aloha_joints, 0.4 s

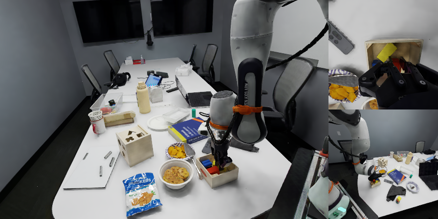R joints 4 28 -9 -155 -26 184 -40, 366 -13 49, 0 -5 -100, -87 49 -3, 28. Camera 91 546 618, 66 -62 -42, -71 -70 -9
[0.066, 0.483, -0.162, -2.706, -0.462, 3.213, -0.692, 0.32]

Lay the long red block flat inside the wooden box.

[0.095, 0.496, -0.180, -2.700, -0.445, 3.214, -0.676, 0.01]
